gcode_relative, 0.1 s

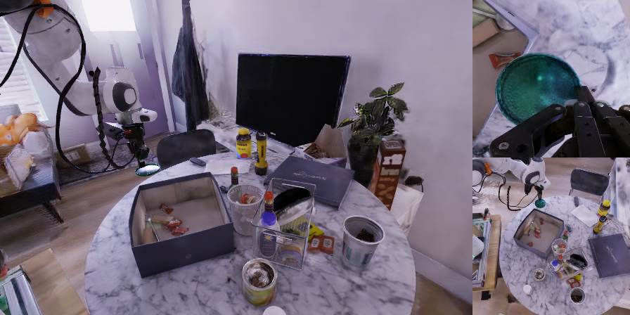R 487 363 164, -2 -2 -100, 1 100 -2, 2. Camera 140 -434 571, 67 59 -45, 65 -76 -4

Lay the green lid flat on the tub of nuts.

G91 G1 X-1.0 Y-13.6 Z2.6 A0.0 B0.0 C0.0 S0.0
